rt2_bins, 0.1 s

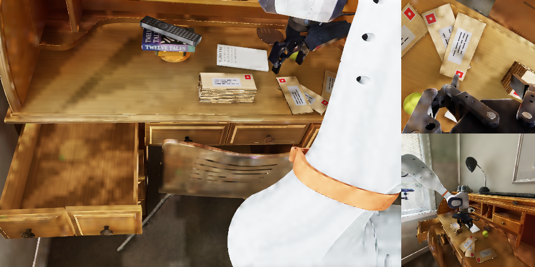R 573 -322 106, 2 -4 -100, -23 97 -4, 87. Camera -70 233 713, 58 -29 -76, -32 -94 11

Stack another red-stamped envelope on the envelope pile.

0 126 121 129 128 127 116 1
